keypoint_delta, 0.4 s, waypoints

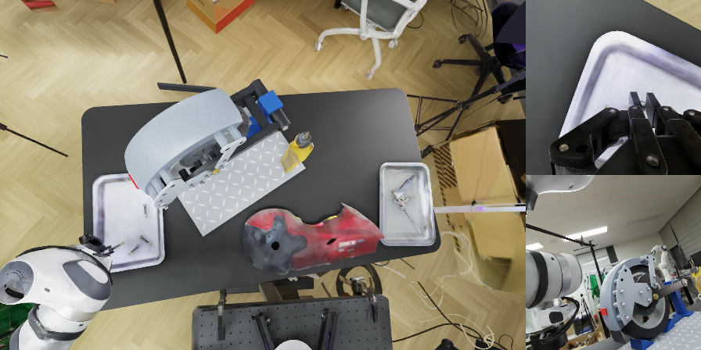R -372 846 -100, 0 100 1, -50 -1 86, 13. Camera 904, 13 98 17, 99 -13 0

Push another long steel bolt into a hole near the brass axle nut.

R579425508504500522503501486
